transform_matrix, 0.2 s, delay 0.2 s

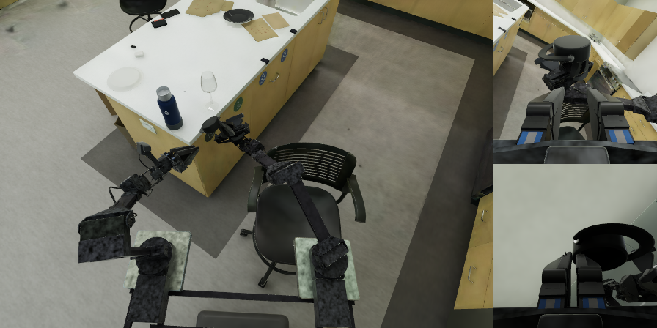R 439 89 361, -13 43 89, -9 89 -45, 5. L 348 181 331, 72 -70 0, -58 -60 55, 30. Camera -177 -20 1112, 51 1 -86, 2 -100 0
right matrix: 0.988 -0.088 -0.128 0.439 0.135 0.890 0.435 0.089 0.076 -0.447 0.891 0.361; gripper: 0.005
left matrix: 0.379 -0.583 0.718 0.348 0.392 -0.602 -0.696 0.181 0.838 0.546 0.001 0.331; gripper: 0.030

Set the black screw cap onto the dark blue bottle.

right matrix: 0.986 -0.097 -0.132 0.432 0.144 0.896 0.420 0.093 0.078 -0.433 0.898 0.358; gripper: 0.000
left matrix: 0.385 -0.594 0.706 0.356 0.385 -0.592 -0.708 0.182 0.839 0.545 0.001 0.337
